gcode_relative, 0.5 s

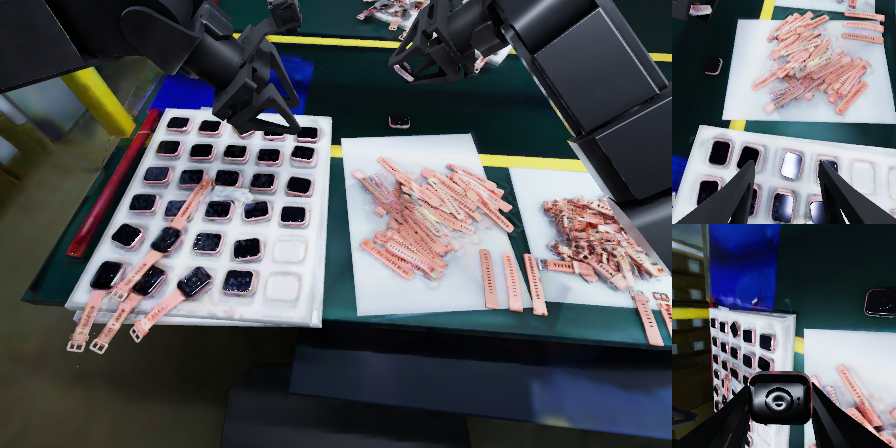R 675 -86 178, 27 65 -71, 3 -74 -67, 43. L 549 84 194, 9 -65 -76, -100 -9 -4, 48. Base. Camera 219 26 464, 51 0 -86, 0 -100 0

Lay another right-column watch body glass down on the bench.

T1 G91 G1 X12.9 Y-25.9 Z-68.5 A-20.0 B-2.0 C-3.2 S32.2
T2 G91 G1 X-33.2 Y10.8 Z-50.5 A20.3 B1.5 C-1.5 S49.5
